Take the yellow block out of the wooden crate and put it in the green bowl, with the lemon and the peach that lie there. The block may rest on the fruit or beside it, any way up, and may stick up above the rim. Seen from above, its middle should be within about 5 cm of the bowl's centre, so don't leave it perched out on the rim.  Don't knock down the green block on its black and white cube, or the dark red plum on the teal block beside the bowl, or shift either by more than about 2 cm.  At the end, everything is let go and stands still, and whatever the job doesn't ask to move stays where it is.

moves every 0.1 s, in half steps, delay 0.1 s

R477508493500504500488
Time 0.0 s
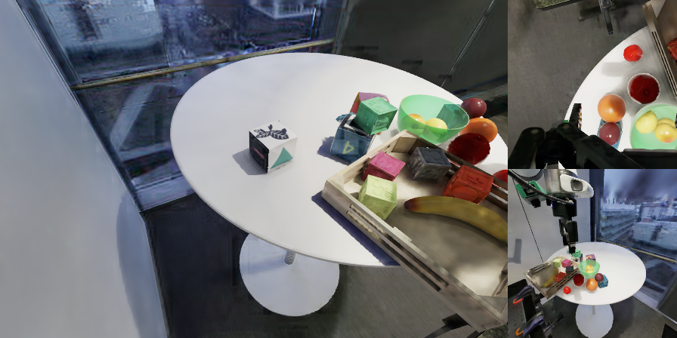C546 R647530348506600494402505483088e658433236

R451516485500506500488
R409530474501514502491
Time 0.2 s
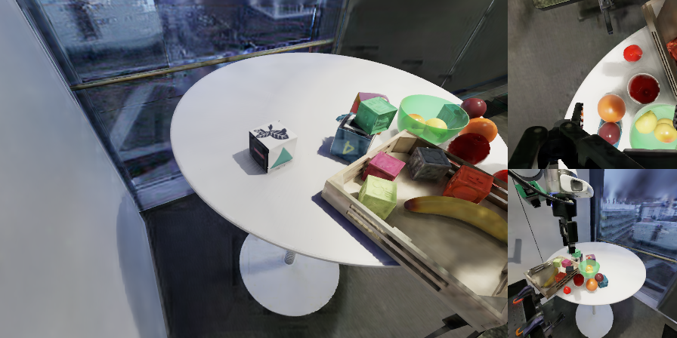C546 R645531348506600493402505483076e657433236

R376540465503520503500
R355550459505526502500
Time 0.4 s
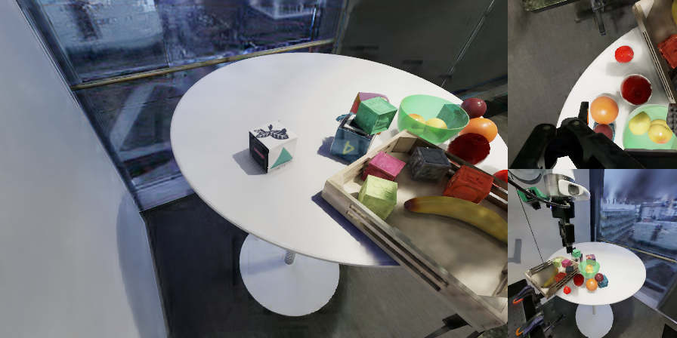C546 R637533346506600493401505487076e657433236

R346554454505530502500
R346558452505536502500
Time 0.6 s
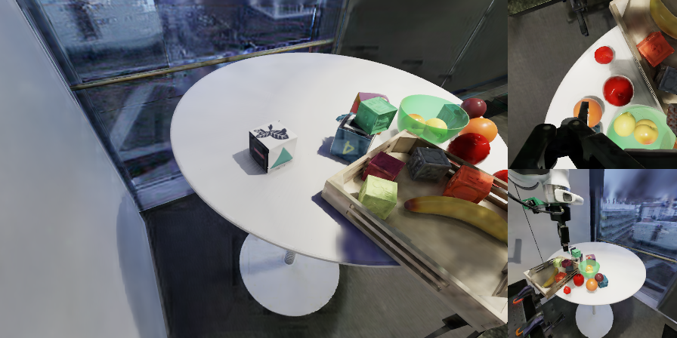C546 R625537343505600494400505493076e655433237

R346560454506538504500
R349562455506540504500
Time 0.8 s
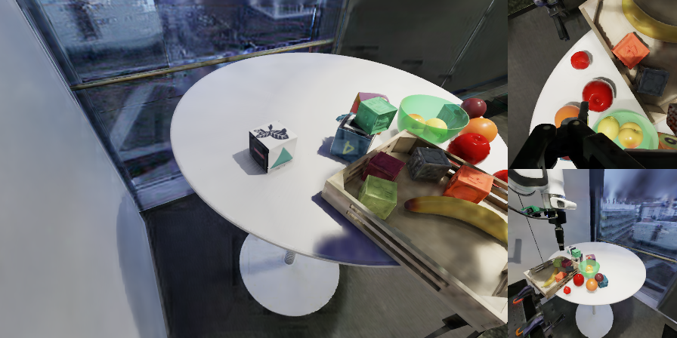C546 R612541339504600495400504502076e654433238

R352564456504540505500
R352570458503540503500
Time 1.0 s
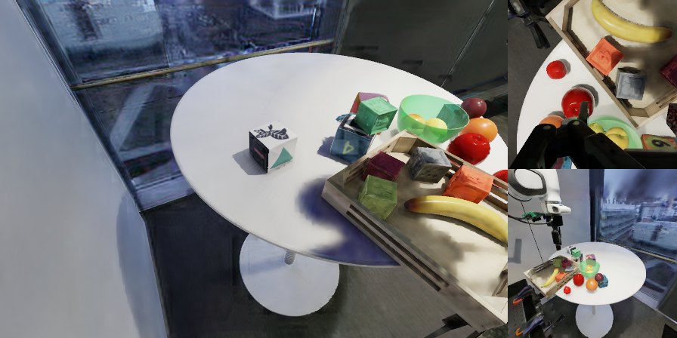C546 R601545335503600497401503511076e651433240

R352574458503540503500
R358578462503538503500
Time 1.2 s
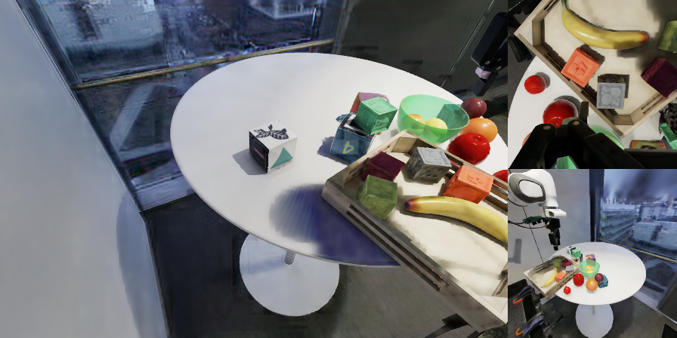C546 R590550332502600498402502520076e648433243

R361580465501536504500
R376580473501530504500
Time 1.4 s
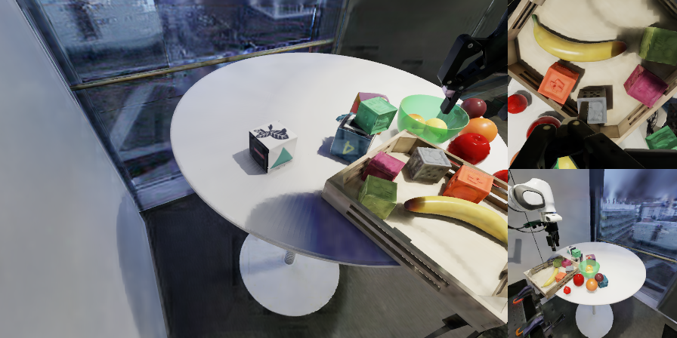C546 R579556328501600499404501529076e645433247

R390580481501526502500
R416578489500520500500
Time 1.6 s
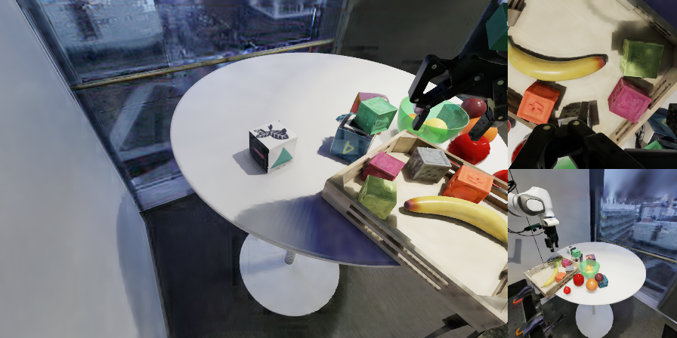C546 R570562325500600500406500535076e641434253

R435574495500516500500
R456562502500510500500
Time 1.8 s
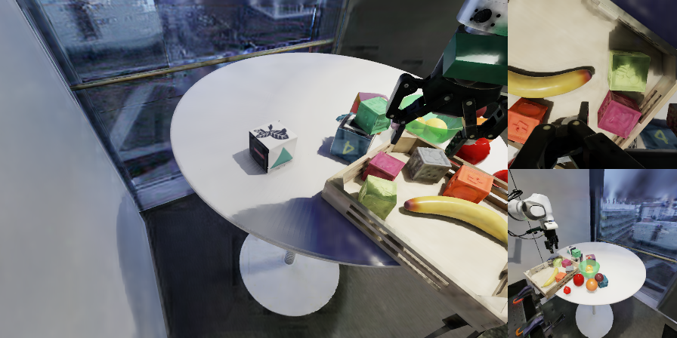C546 R565568324500600500408500538076e638435258

R472552505500506500500
R484534508
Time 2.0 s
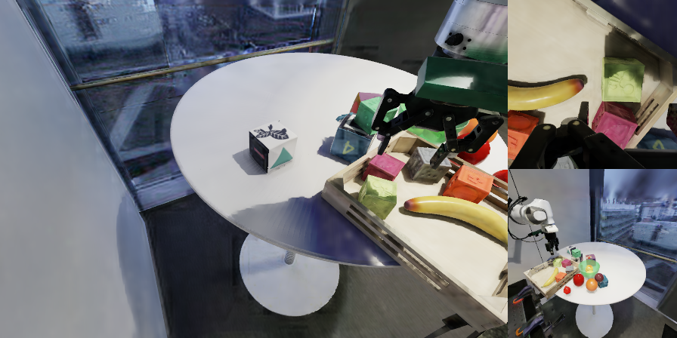C546 R563573323499600499408500540076e635436262

R489522506
R492510507
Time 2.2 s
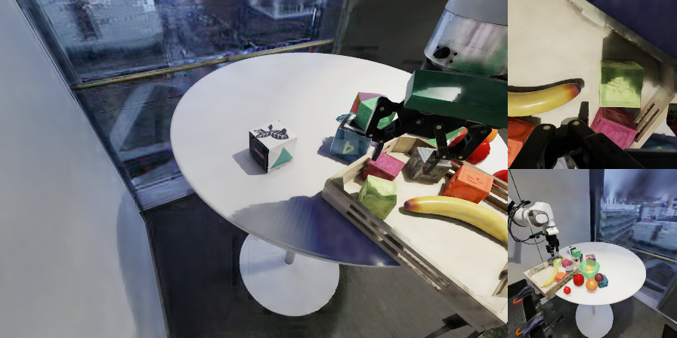C546 R562575323499600499408500540076e634437264

R494502506
R496500506
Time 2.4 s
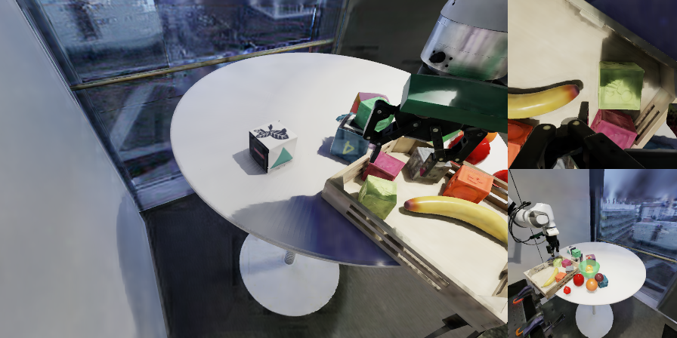C546 R562576324499600499408500540076e634437265

R496498506
R498500505
R498500505
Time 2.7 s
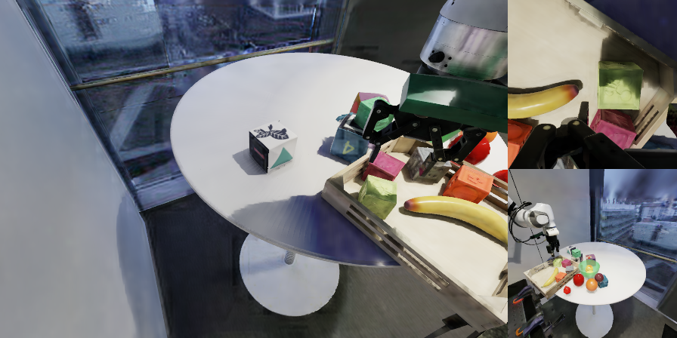C546 R562575324499600499408500540076e634437265

R497500503
hold
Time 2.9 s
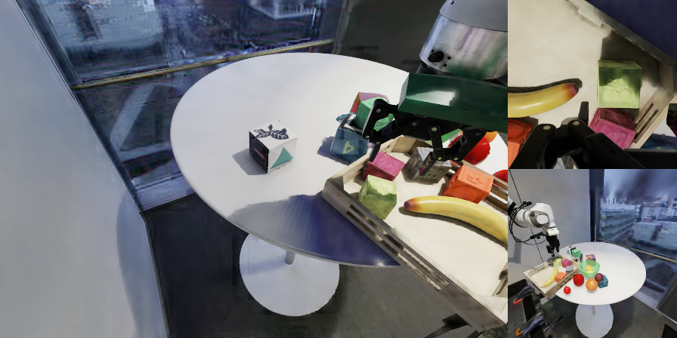C546 R562575324500600499409500541076e634437265

hold
hold
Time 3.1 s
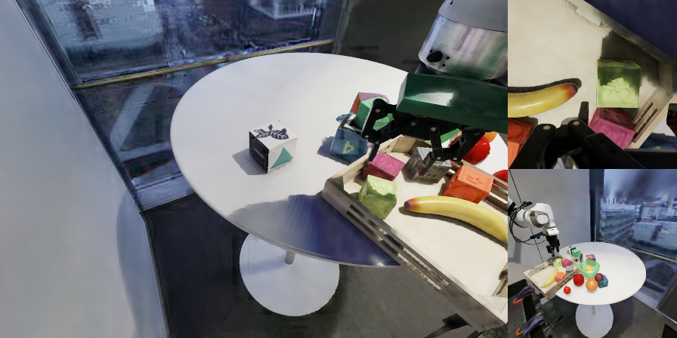C546 R562575324500600500409500541076e634437265

hold
hold
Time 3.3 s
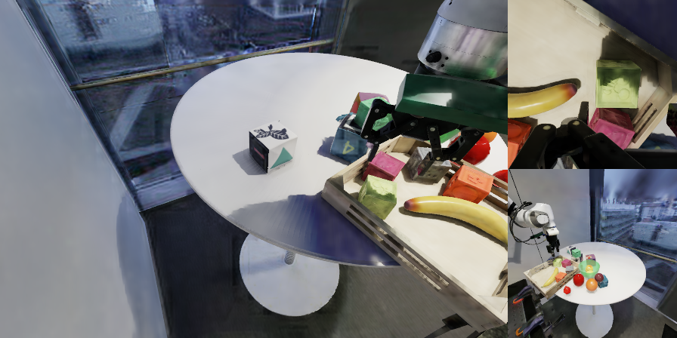C546 R562575324500600500409500541076e634437265

hold
R500518500
R500538500
R499564498
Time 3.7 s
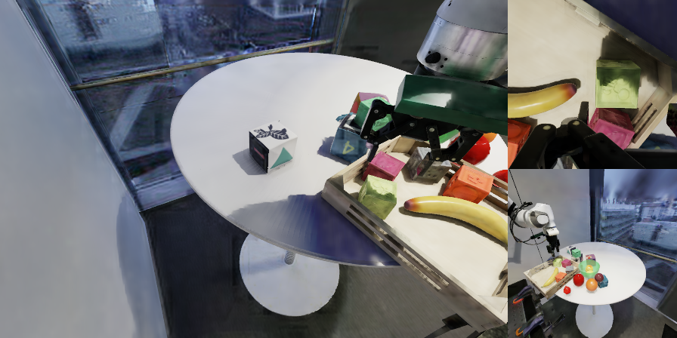C546 R561577324500600500409500541076e633438267

R501584496499498498500
R502588495
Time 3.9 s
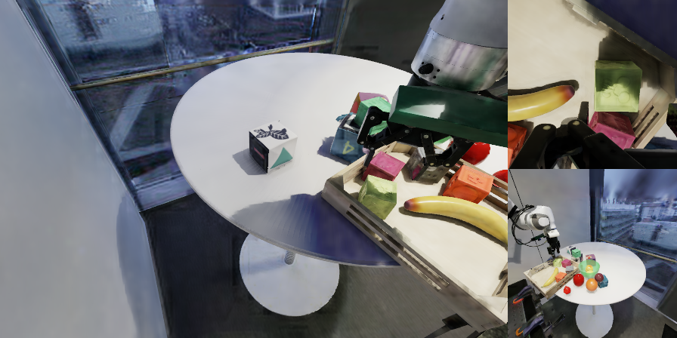C546 R561583324500600500408500540076e630440271

R502582495
R501564497
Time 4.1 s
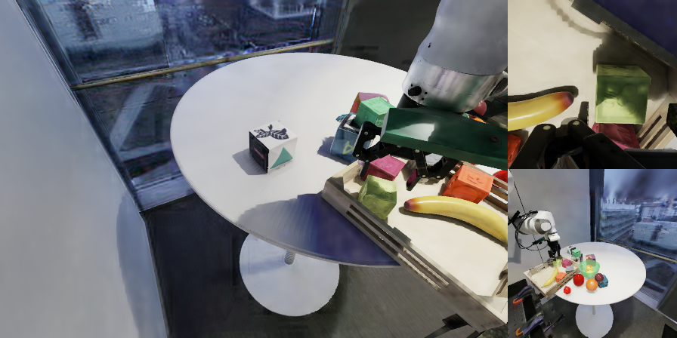C546 R562589324501600500408500540076e629442274

R500546500
R499528503
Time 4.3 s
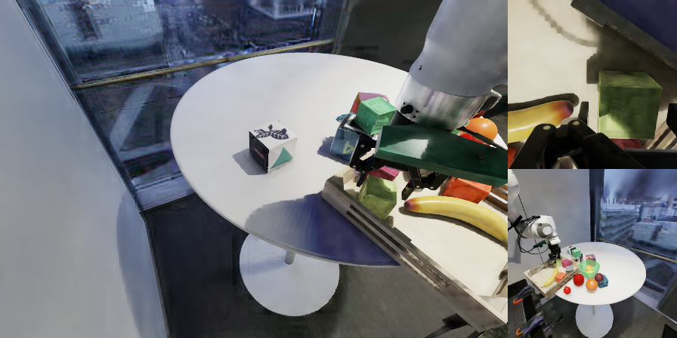C546 R562593323501600500408501540076e627444277

R497518503
R499510503
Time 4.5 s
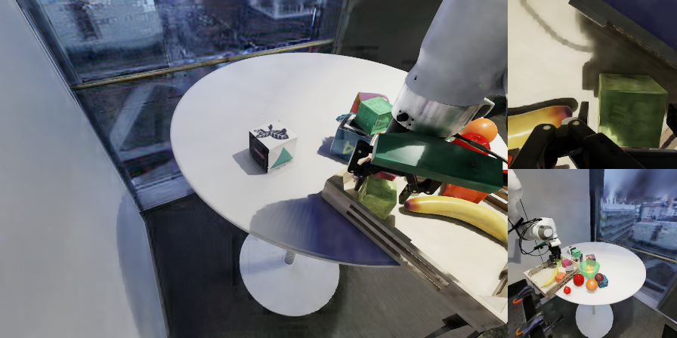C546 R562595324501600499408501540076e626445279

R499508503
R501506502
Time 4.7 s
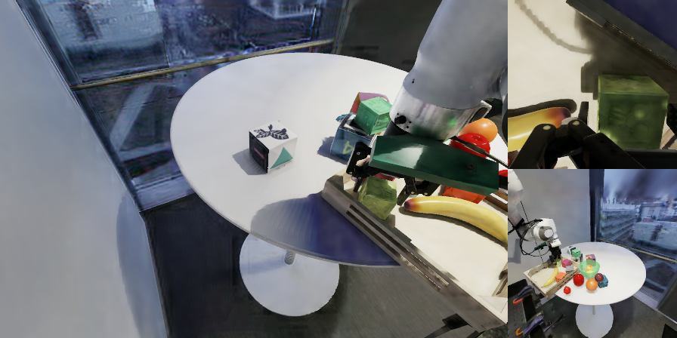C546 R561596324501600499408501540076e626445279

R501504502
hold
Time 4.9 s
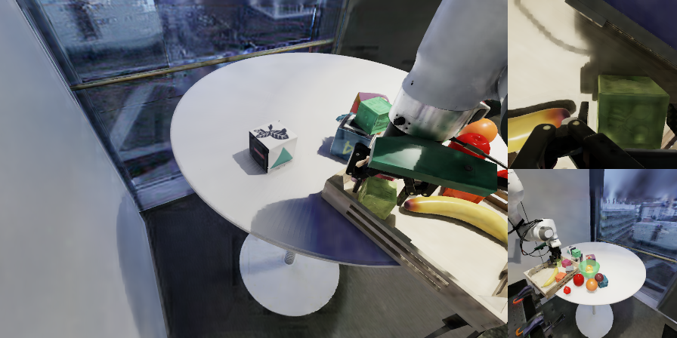C546 R561596324501600500408501540076e625445279

hold
R501500502501500502460
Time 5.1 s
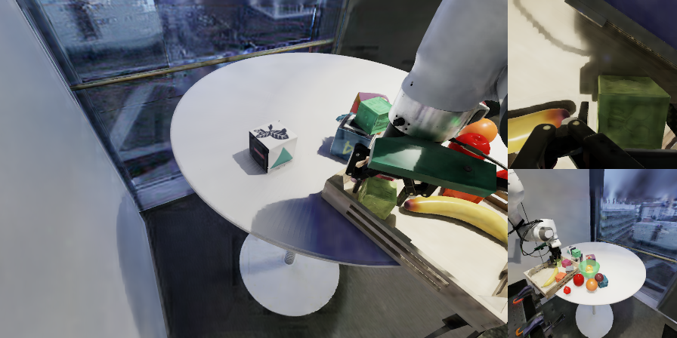C546 R561596324501600500408501540076e625445280

R501500502501500502460
R502500499500500500460
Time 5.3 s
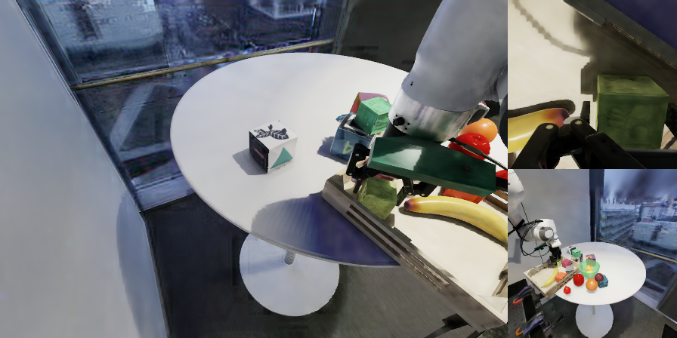C546 R561596324500600500408500540064e625445280

R502500499500500500460
R501500497500500500460
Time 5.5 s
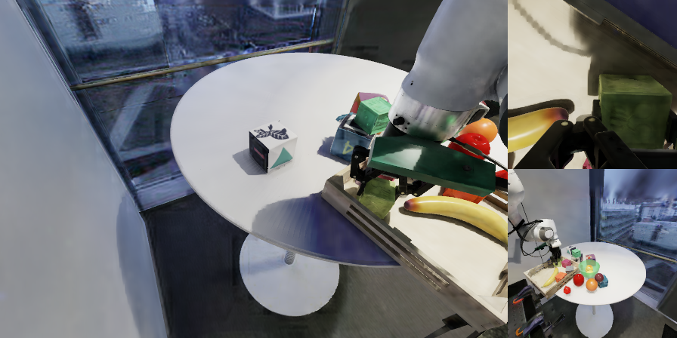C546 R561596324500600500408500540046e625445280

R501500497500500500460
R501500497500500500460
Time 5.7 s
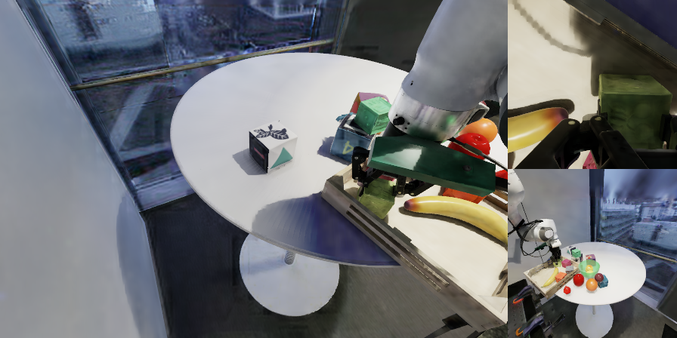C546 R561596324500600500408500540046e625445280

R501500497500500500460
hold
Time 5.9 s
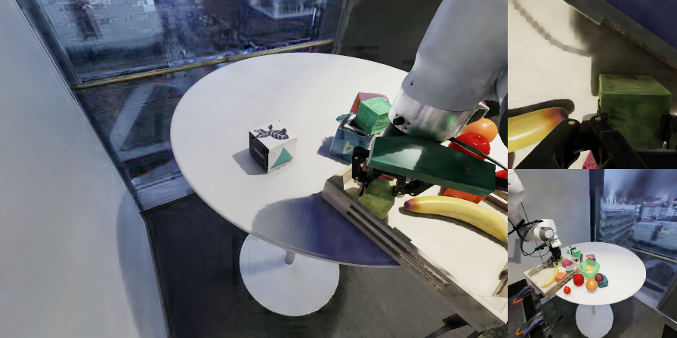C546 R561596324500600500408500540046e625445280

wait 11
R501480497
R501462497
R504424499
R506390500
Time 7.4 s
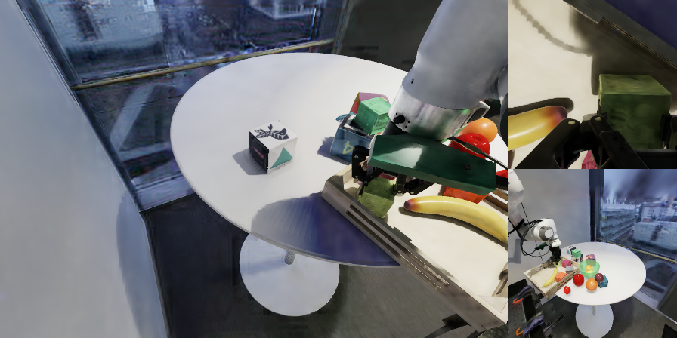C546 R561594325499600501409499541046e626444278

R523354507497496499490
R541332513499492498490
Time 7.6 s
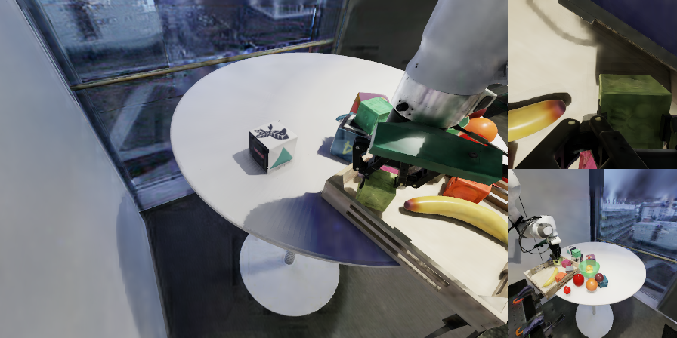C546 R560587326499600501409499541046e629441273

R575336533499486498490
R602350550497484499490
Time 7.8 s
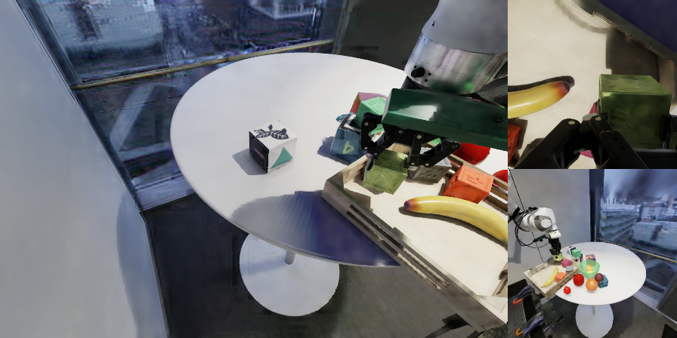C546 R563574329500600501408499540046e634438266

R626388571497482499490
R639422585496480499490
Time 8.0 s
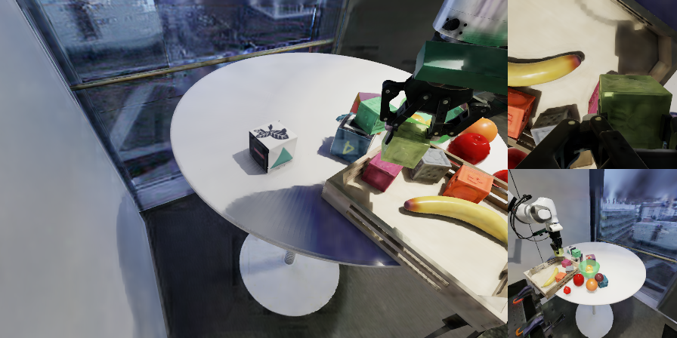C546 R571564335500600502407499536046e638435261

R641460595494480500490
R636484599492478501490
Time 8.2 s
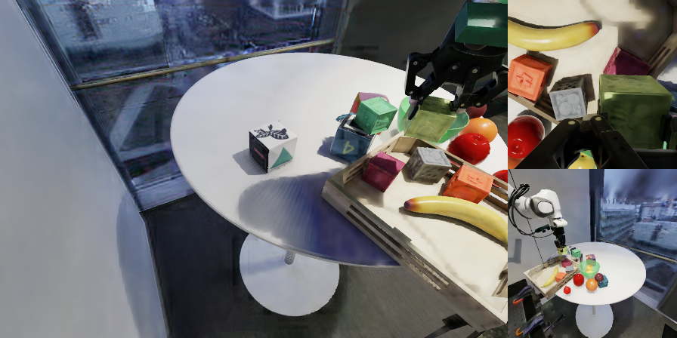C546 R582560344501600503405500533046e641434259

R619504601492480501490
R605516603492480501490
